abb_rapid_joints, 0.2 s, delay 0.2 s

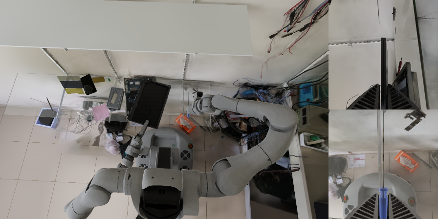R joints 49 -54 -146 -124 154 -14 -39, 429 -151 87, 17 17 -97, -1 -98 -17, 13. L joints 115 41 27 -109 71 19 40, 347 127 67, 93 -36 -1, 1 4 -100, 10. Camera 35 -5 1269, 32 2 -95, 5 -100 0
T_ROB_R: MoveAbsJ [49.3,-53.8,-145.9,-124.1,153.8,-14.0,-39.5], vmax, fine, tool0;
T_ROB_R: g_MoveTo 12.9;
T_ROB_L: MoveAbsJ [115.1,40.6,27.2,-109.0,71.3,19.1,39.5], vmax, fine, tool0;
T_ROB_L: g_MoveTo 10.1;

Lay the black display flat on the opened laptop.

T_ROB_R: MoveAbsJ [40.9,-52.8,-144.3,-121.3,149.2,-11.2,-37.8], vmax, fine, tool0;
T_ROB_R: g_MoveTo 0.0;
T_ROB_L: MoveAbsJ [115.6,26.5,30.0,-105.9,74.0,31.9,40.2], vmax, fine, tool0;
T_ROB_L: g_MoveTo 0.1;
